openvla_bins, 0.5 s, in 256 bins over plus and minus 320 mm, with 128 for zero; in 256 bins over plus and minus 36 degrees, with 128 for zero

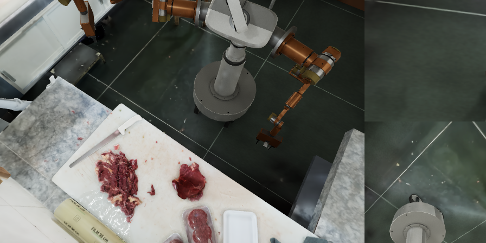R -493 -492 1287, 0 38 93, -20 -91 37, 84. L 608 178 1722, -12 56 82, -89 -43 17, 84. Base. Head -47 40. Camera 1141, 0 -38 -93

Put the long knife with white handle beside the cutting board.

128 128 128 128 128 128 254 128 128 128 128 128 128 255 130 131 138 128 128
